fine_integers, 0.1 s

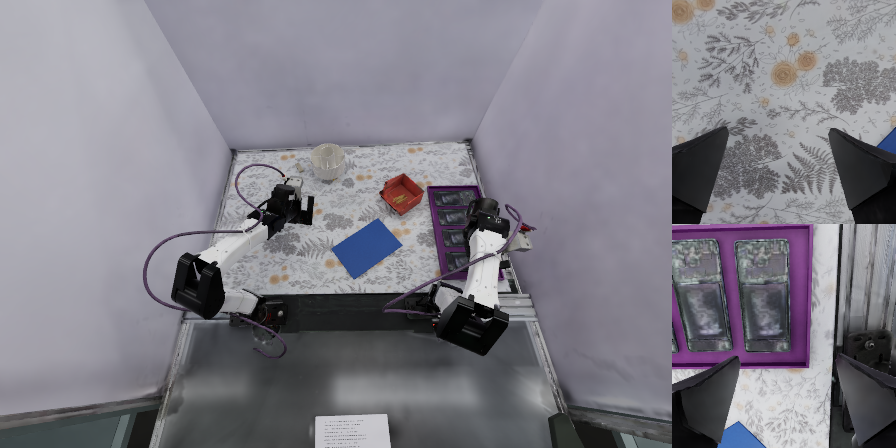R 127 -423 141, -2 -52 -85, -100 6 -1, 87. L 336 158 126, 70 -17 -69, -24 -97 0, 93. Camera -179 -20 952, 49 4 -87, -3 -100 -6
12690,-42269,14056,18497,-19627,5331,8744,33625,15828,12558,27828,-3332,11940,9265

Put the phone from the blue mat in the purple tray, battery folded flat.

done
